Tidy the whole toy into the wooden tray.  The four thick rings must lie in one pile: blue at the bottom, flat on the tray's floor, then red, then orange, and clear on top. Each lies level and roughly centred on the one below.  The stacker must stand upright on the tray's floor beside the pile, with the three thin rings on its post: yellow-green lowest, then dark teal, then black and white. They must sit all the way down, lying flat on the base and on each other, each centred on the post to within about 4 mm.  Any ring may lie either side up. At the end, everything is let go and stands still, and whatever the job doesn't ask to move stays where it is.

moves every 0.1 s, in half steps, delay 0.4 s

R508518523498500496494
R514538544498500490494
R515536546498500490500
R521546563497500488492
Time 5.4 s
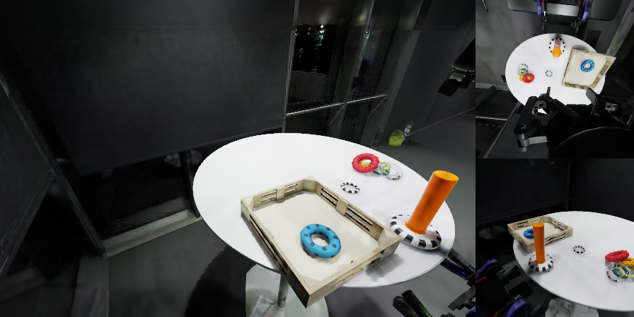C529 R597523343487596523417502444087e668452226

R524548575498500486492
R528552586497500484494
R522538574498498486500
R520540579498498486492
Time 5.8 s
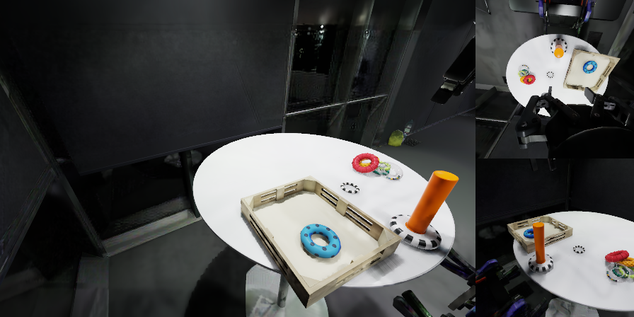C529 R598529347490597522417504444080e666450230

R522542583498498486492
R525546590497498484492
R521536576496498486500
R520540579496498486492
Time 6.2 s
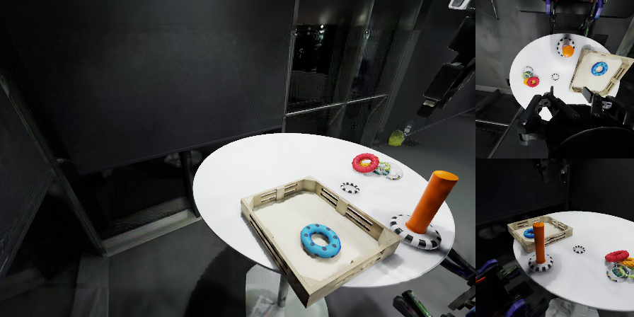C529 R601537355497598520417509445073e660447239

R520544584498496486492
R526548592497496484494
R521540576498498486500
R521542581498498486495
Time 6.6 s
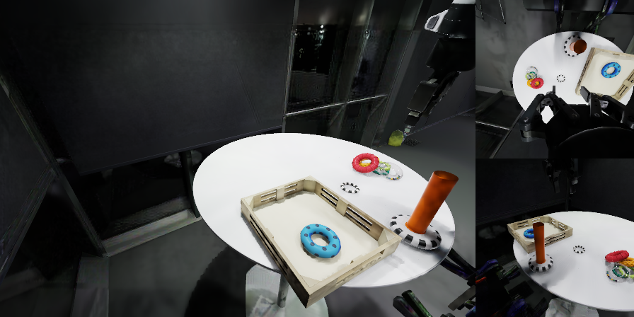C529 R604544364503598518418513445064e655445249

R521544585498498486495
R523550591499500483494
R519540577498500487500
R519544582498502487500
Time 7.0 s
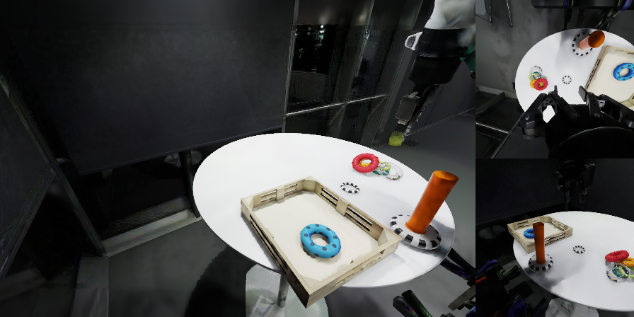C529 R607551372510598516419517444057e650444260

R521546585498502486500
R524550593499502483500
R519540577500502487500
R520544579500504487500
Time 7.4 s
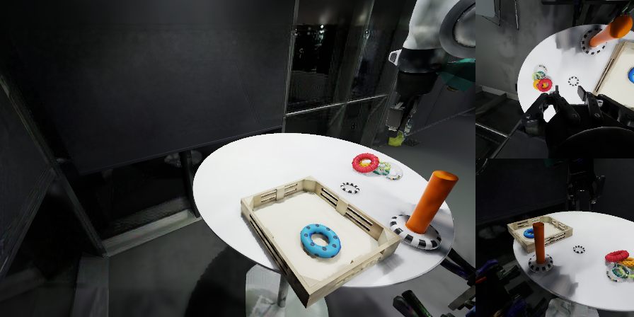C529 R610558381516598514421521442052e646446272

R522546583499504485500
R526550592499504483500
R522540578499504485500
R524544579498504486500
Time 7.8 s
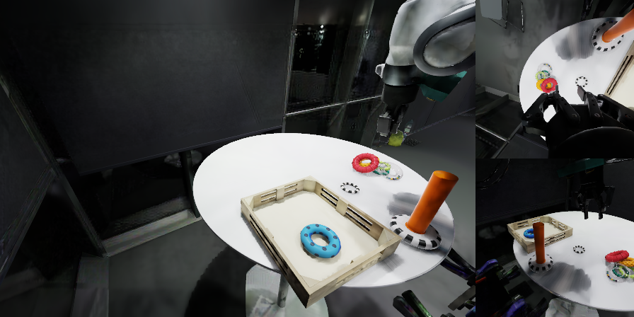C529 R613565390522597513423525442052e642449283

R525546581499504483500
R529550586498504481500
R525538572499504483500
R523538571497504484500
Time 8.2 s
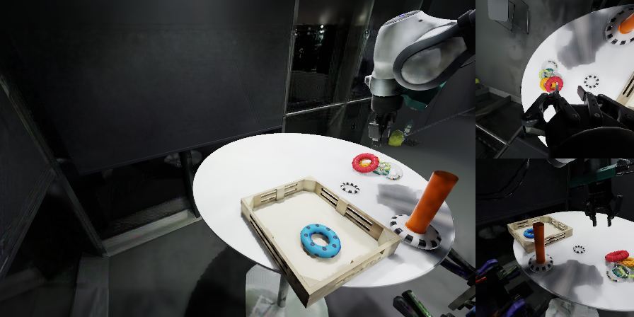C529 R616573399527595513424529442052e638454293

R521534568497504484500
R521530568499502483500
R520528561499502485500
R517524554500502487500
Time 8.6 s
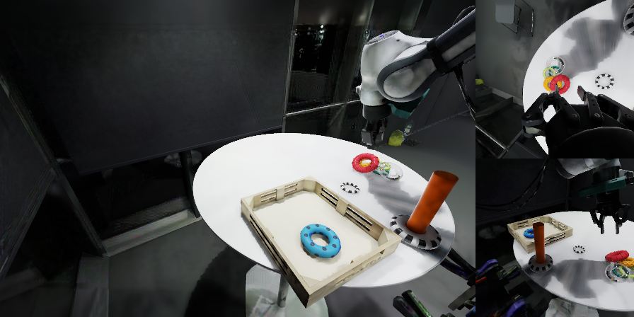C529 R619580408533594511426533442052e635460302

R515516546499502489500
R514510540499502489500
R512504534499502489500
R513504532499502489500
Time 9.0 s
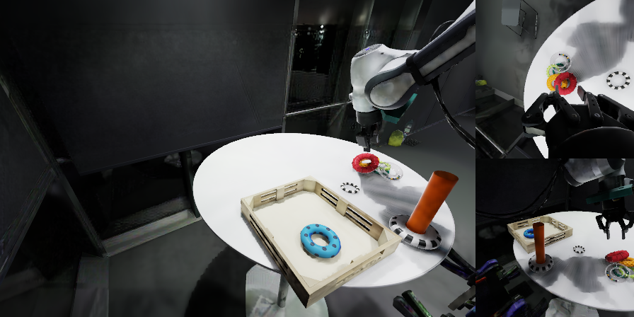C529 R621585415538592510427536441052e633466309

R512504530500502491500
R512504530500502491500
R513502527500502491500
R511500523500502491500
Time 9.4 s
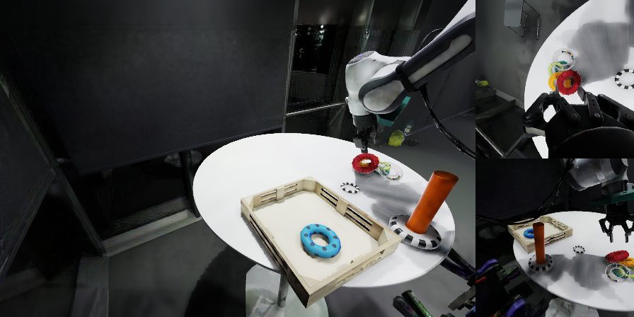C529 R622588418540591509428537442052e631470312

R509496520500500491500
R508494516499500494500
R506492513499500494500
R508490512499500494500
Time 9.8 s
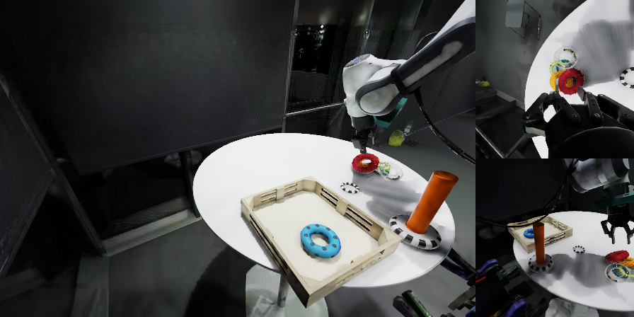C529 R622590420541591509428538442052e631472314

R507490510499500494500
R505492511
R503496507
R502500504
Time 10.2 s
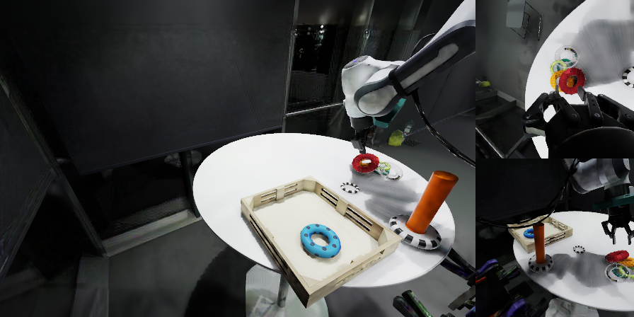C529 R623590421542590509428539442052e630473315

hold
hold
hold
hold
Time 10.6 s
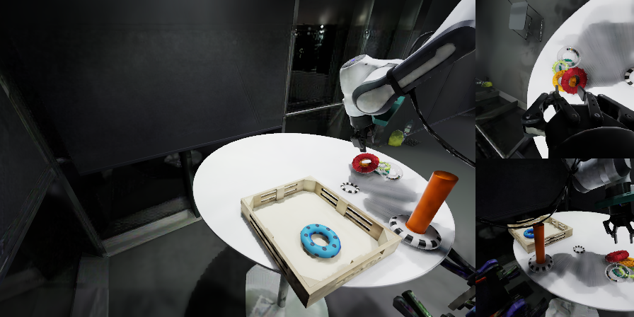C529 R623589422544590509429540442052e630474315

hold
R506514499
R513530500
R523550502
R529566504
R526566508
R522562509504500505500
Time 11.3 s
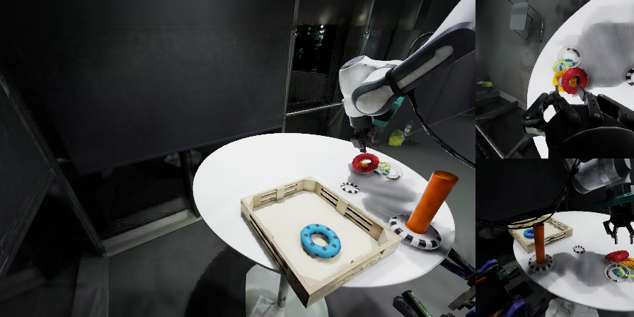C529 R624590422544589509430541442052e629475316

R515544508505500506500
R508528507505500506500
R502514504505502506500
R499508503504502505500
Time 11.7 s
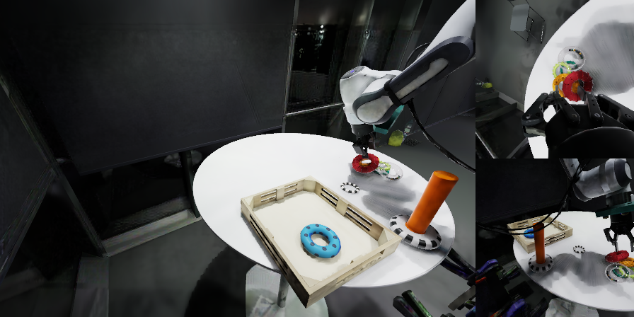C529 R628598422546589508430541441052e629477318

R496506502504502505500
R496506502504502505500
R496506502504502505500
R496506502504502505500
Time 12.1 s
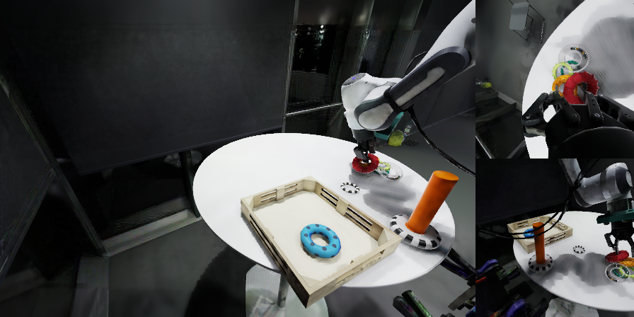C529 R630601423545589508430541441052e629479320

R498506501504502505460
R499506498503502505460
R500504496502500504460
R499502494501500502461
R497500495500500500471
R497498495500500500471
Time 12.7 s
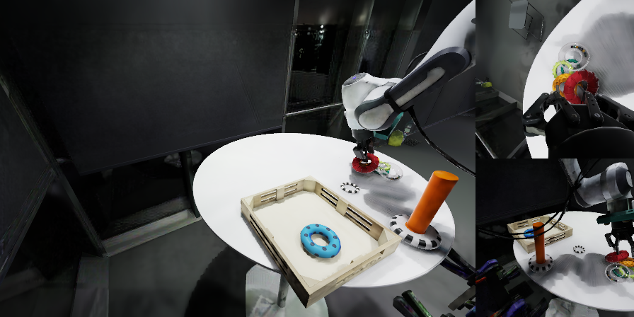C529 R629601424544589509430541442044e630479320

R497496495498500501471
R497496495
R499496494
R500496496
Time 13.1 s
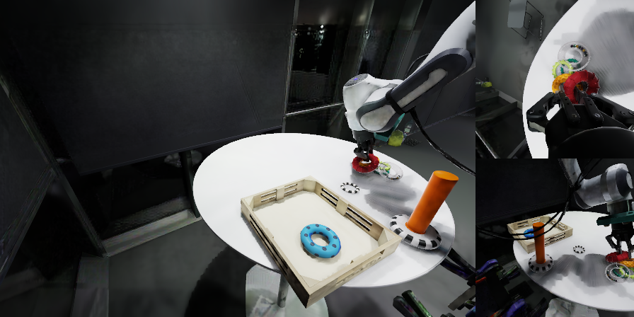C529 R630602424544589510429541442029e630479320

R502496495
R503480496
R503464496
R490440483497500504490
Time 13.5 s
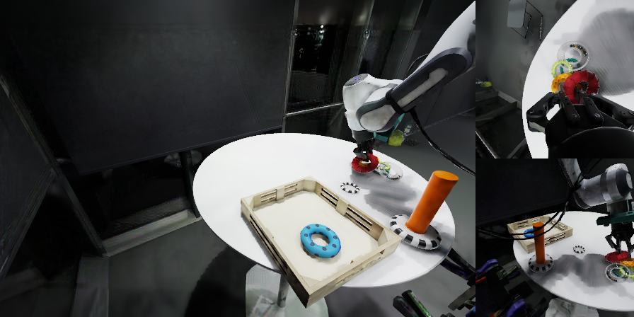C529 R629602423543590510429540442029e630479320

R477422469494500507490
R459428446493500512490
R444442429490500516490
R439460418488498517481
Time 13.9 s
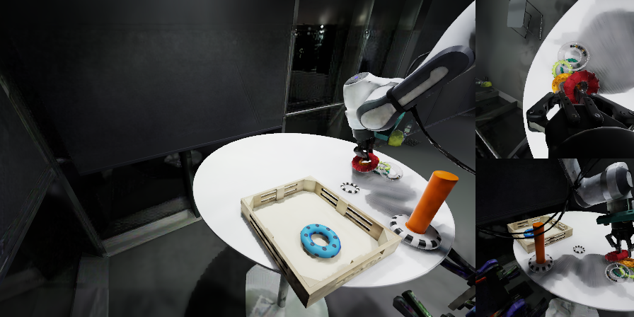C529 R629600424543590510429541442029e631478319

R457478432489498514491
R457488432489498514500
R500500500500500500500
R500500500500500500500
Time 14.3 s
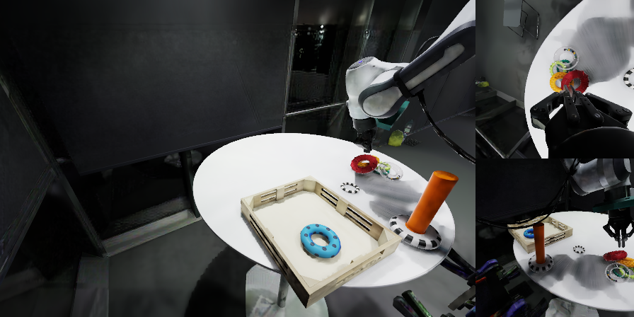C529 R621590417537592509426535442001e632471313

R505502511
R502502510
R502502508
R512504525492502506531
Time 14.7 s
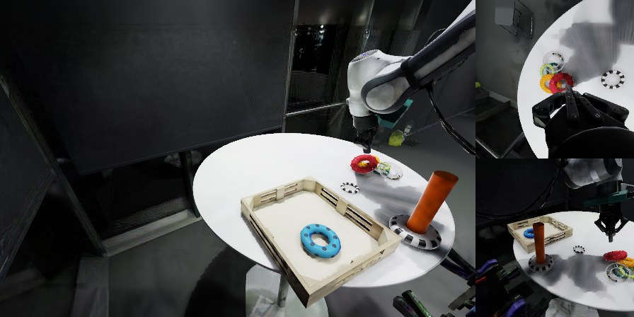C529 R617588411534594507425532442000e633467309

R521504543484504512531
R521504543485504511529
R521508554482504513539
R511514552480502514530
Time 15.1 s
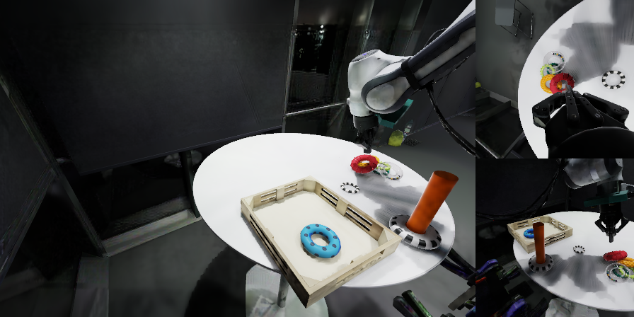C529 R618588411534594507425532442002e633467310

R504516551478502515520
R502516550480502514511
R500516547482502513500
R496516539485500511500
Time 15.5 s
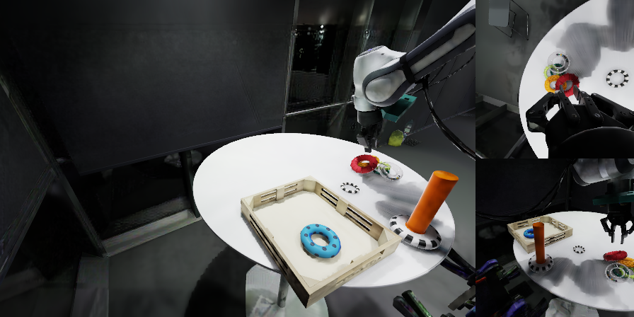C529 R623587416529596500422524442040e636470313

R495514536487500510500
R493514532487500510500
R493512532487500510500
R495512531487500510500
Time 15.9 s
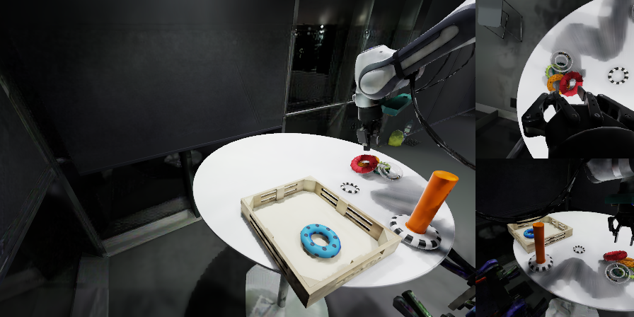C529 R625588420524597493420516443051e637474318

R493512528491500509500
R491512524493498508500
R488512517494498505500
R486510513494498505500
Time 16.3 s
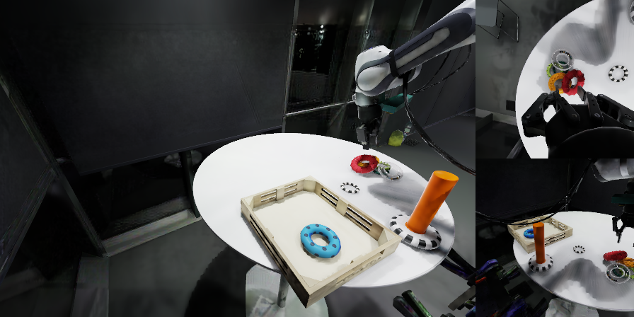C529 R626588423521597488419511443051e638478321

R487508510494498505500
R488508512495498504500
R491506513
R493502514
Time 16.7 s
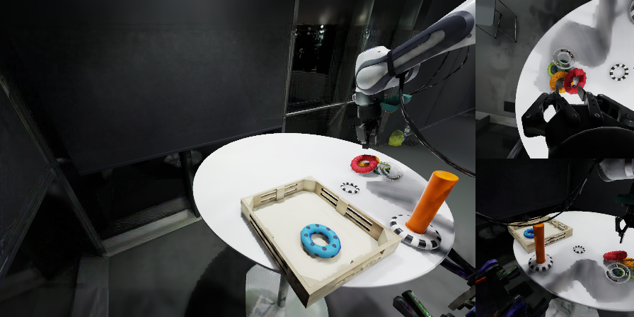C529 R627589424520597487418509443051e639481323

R496498511
R499494507
R499494503
R502496499
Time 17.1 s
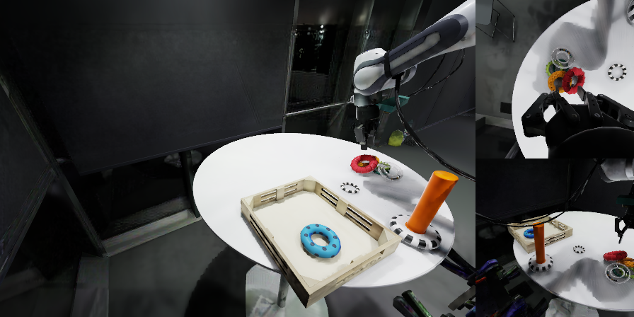C529 R625590425518597485419507442051e639482324

hold
R503500496
R503500496
R503500496
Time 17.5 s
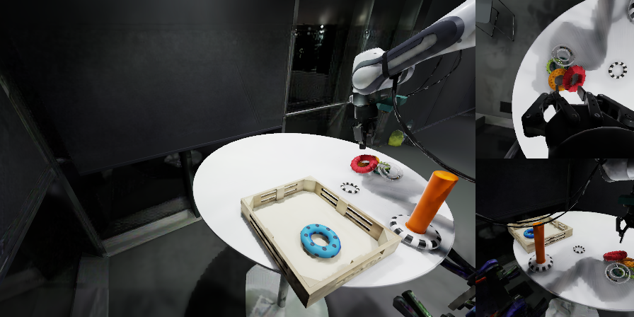C529 R625590426518597485419506442051e638484325

R503500496
R501500497
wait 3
R504516489
R506532484498500501500
R510552480
R512566483
R510568489
R510564493
R506546499
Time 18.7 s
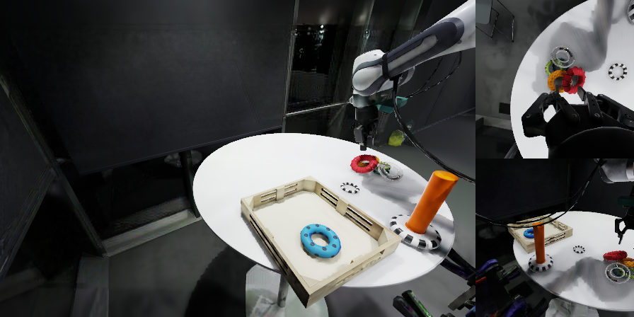C529 R626592424518597483419506442051e639484325

R504530505
R503514507
R502506510
R502504510
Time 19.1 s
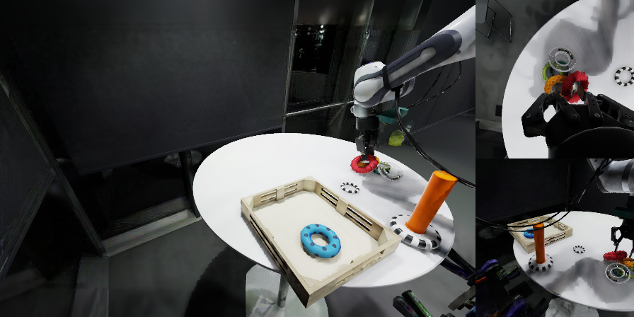C529 R627602421518597482419504442051e639485326

R502504510
R502504510
R502504508
R502504504502502499460
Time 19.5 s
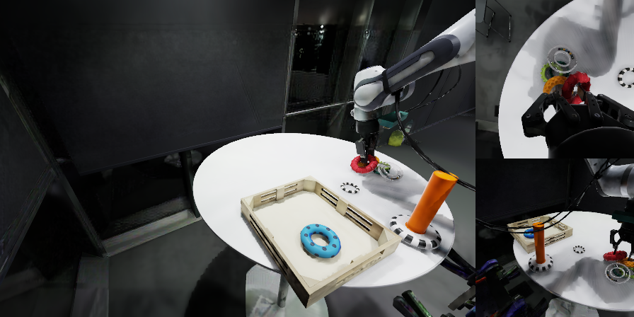C529 R627603420518597482419504442051e639485326

R501502502500502500460
R500500500500502500460
R498500501500502500462
R498500501500502500471
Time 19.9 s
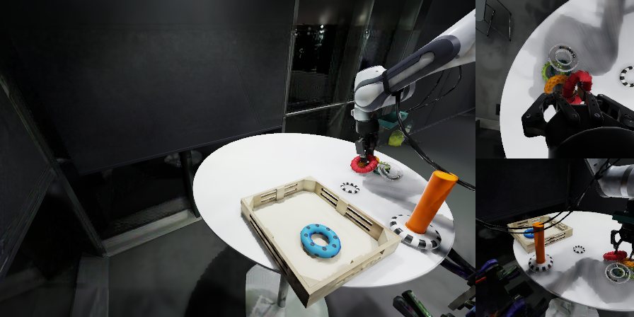C529 R628603422517597484419505442049e639485326

R498500501500502500472
R498500501500500500472
hold
hold
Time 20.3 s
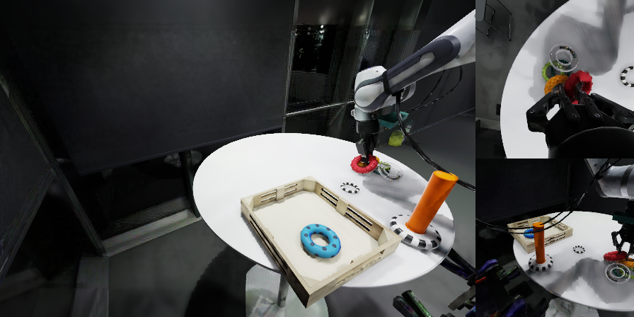C529 R628603422517597484419505442028e639485326

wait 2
R498486501
R498470501
R485444487499500503490
R475420474498500505490
R456420450496500511490
R444428425493500514490
R438444406492500515490
R456462417492498511490
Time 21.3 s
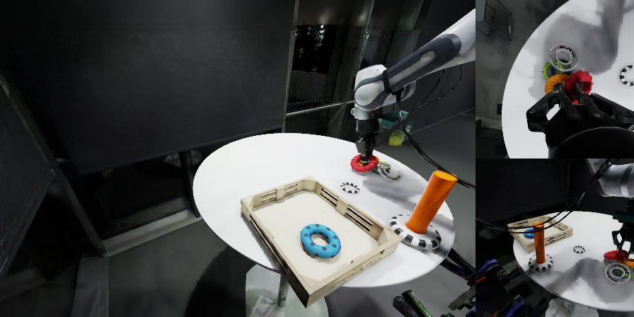C529 R627600423516598485418505442028e639483325

R456472417494498510490
R453478416494500512490
R443480412496500515490
R454480427497500512490
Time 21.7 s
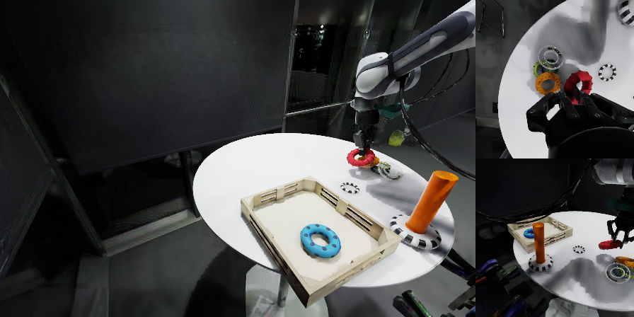C529 R618593415510598483418499443028e639477320

R453480425499500512490
R450480422499500512490
R443480412498500514490
R454480427498500510490
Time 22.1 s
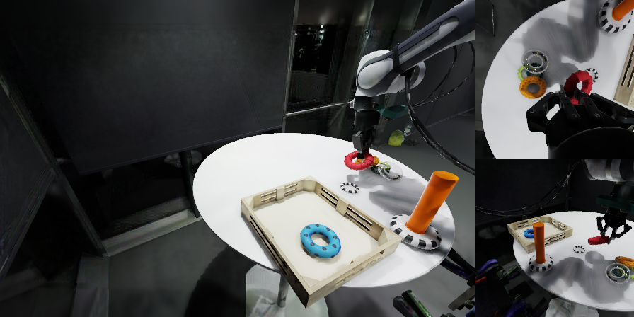C529 R610592406504598481418492443028e639472316

R453480425498500510490
R450480422499500512490
R443482416498500514490
R457482428498498510490
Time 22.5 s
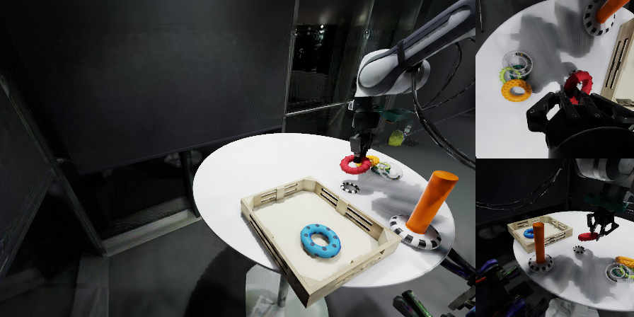C529 R602591397498598479419486443028e639467312

R456484426500498509490
R451484426499498512490
R443484416500498513490
R456484430501498511490
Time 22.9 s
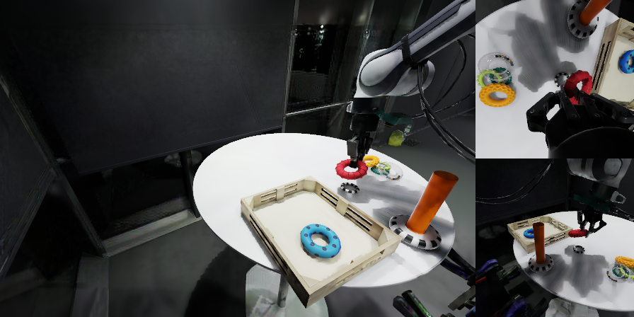C529 R593591388492597477420481444028e639464308

R457486428501498511490
R454486427499498512490
R448488418500496513490
R459488433501496511490
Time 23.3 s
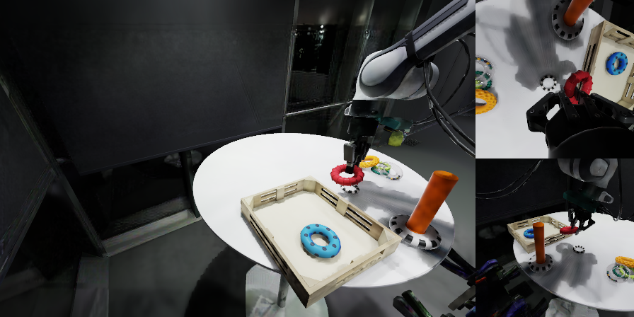C529 R585591379487596476421475444028e638461305

R458490429501494511490
R454490427499494512490
R447492421500494513490
R458492436501494511490
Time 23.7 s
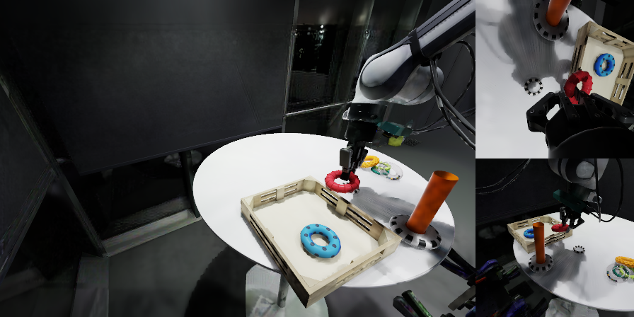C529 R577591370481595475422470446028e637459301

R458494434502494513490
R456496430502496513490
R450498422501496515490
R463498436501494511490
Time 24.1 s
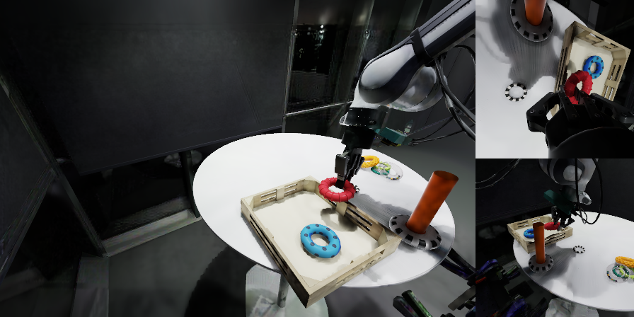C529 R568592361476593473423465446028e636458299

R464498438502494510490
R466498443502494510490
R465496446502496510490
R470496450502494508490
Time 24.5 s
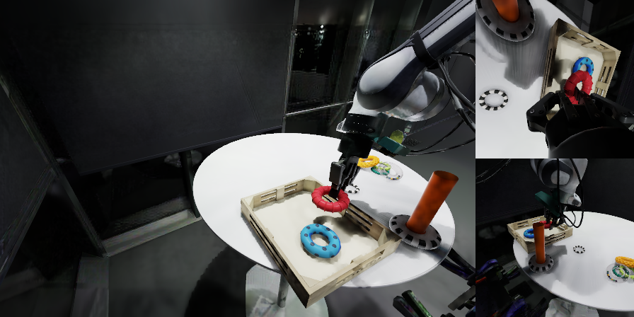C529 R560594352470591472425460447028e635457298

R476496458502494508490
R482494467503494507490
R487496473503496505490
R491496476503496505490
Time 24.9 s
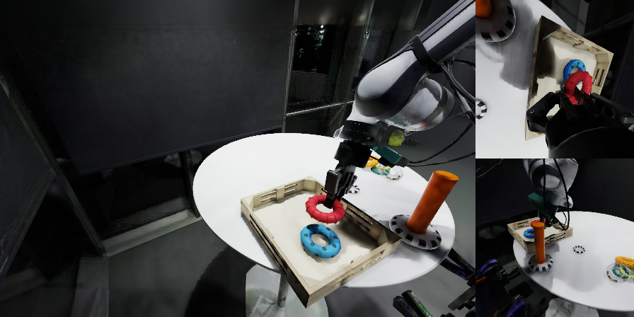C529 R554595345467590471427456447028e634457297

R489496477503494505490
R489496477503494505490
R487496477503494505490
R488496479503494505490
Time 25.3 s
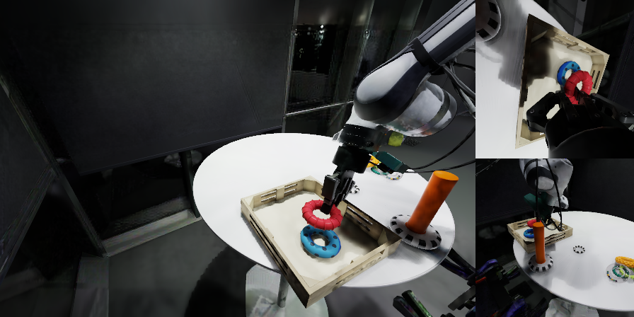C529 R551595341465589471428454448028e633457296

R491496482504494503490
R496496486504496503490
R498496490504496503490
R500496491
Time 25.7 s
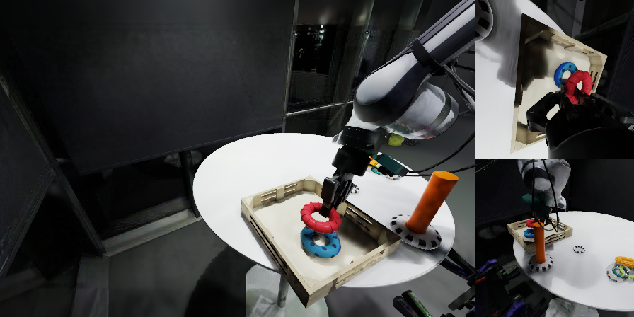C529 R550596339464588470429453448028e633457296

R500496491504496503490
R500496491504494503490
R501494493
R502494495
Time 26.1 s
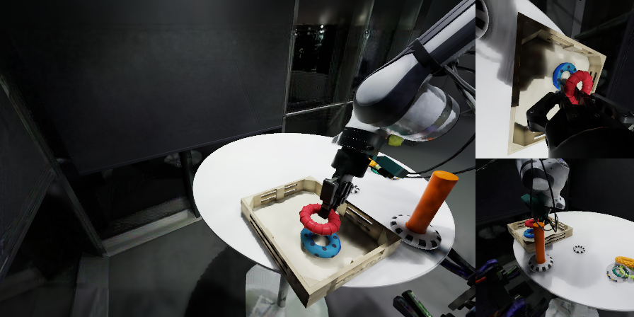C529 R549596338463588471429453448028e632457296

R504494498
R504494500
R504494500
R503496501
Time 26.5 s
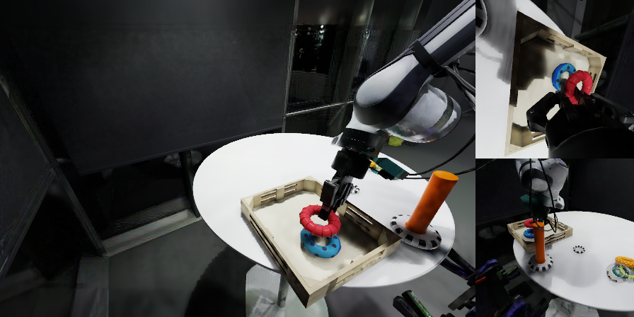C529 R549596337463588471431453446028e632457296

hold
hold
hold
hold
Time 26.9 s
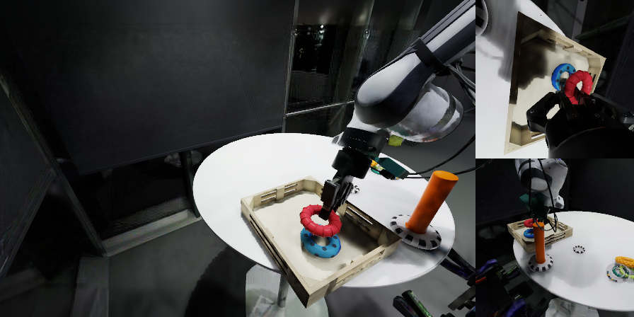C529 R549595337463588471431453445028e633456295

R506510493
R509520487499500498490
R512530483
R513538485
R506540490
R500542496
R496536500
